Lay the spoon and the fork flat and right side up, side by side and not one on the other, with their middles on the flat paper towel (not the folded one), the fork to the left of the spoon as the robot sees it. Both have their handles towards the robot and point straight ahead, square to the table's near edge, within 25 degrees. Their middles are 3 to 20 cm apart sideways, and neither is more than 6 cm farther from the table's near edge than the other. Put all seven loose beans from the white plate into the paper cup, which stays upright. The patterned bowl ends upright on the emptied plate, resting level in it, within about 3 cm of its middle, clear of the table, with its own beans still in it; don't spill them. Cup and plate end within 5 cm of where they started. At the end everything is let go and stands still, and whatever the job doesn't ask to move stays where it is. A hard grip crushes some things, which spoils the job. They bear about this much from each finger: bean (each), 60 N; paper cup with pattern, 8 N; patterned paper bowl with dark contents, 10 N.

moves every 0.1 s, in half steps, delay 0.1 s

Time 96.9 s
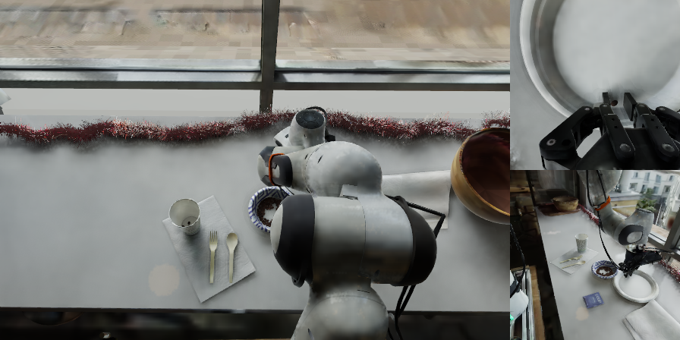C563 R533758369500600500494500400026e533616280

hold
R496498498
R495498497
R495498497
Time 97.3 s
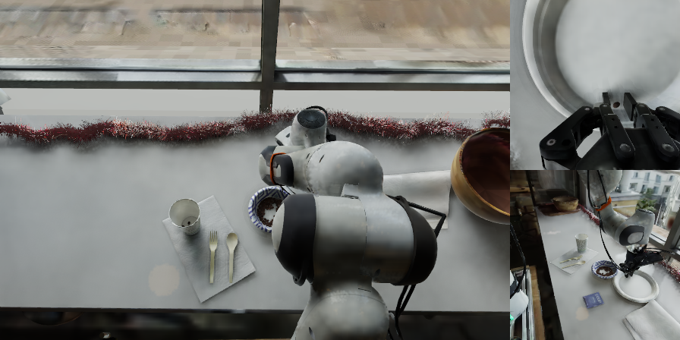C563 R534758370500600500494500400026e533617280

R497498497
hold
hold
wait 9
R499500496499502499474
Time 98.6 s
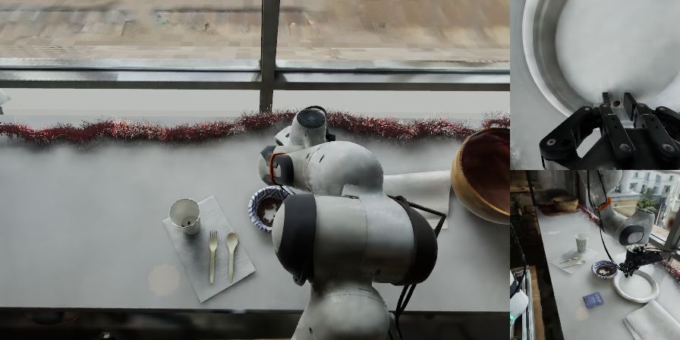C563 R534758370500600500494500400026e533617280

R499500496499502499474
R500502497499502499476
R500502497499502499485
R500502497499502499493
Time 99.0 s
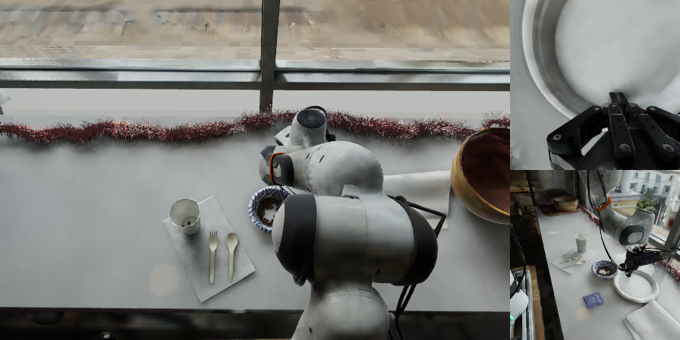C563 R534758370500600500494500400007e533616280

R500502497499502499493
R500488497499500499493
R500476497
R475452487499504499493
R453428478500506500493
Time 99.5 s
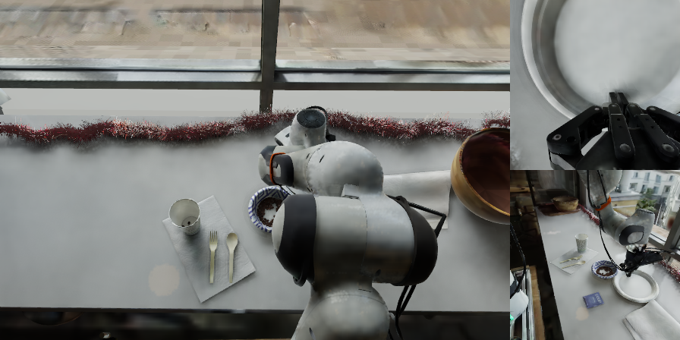C563 R533757370500600500493500400007e533616280

R413404460500516500493
R383390441500524500493
R361384426499532499493
R350386417499538499493
